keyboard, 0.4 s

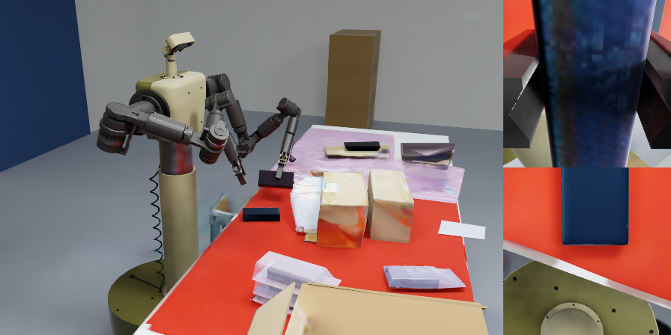R -32 720 1831, 37 93 4, 3 4 -100, 75. L 120 778 2003, -26 72 -65, -1 -67 -74, 34. Camera 896, 0 34 94, 100 0 0

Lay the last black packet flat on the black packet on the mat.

R> f1 z2 L> a45 r12 s63 k24 q2 l1 x34
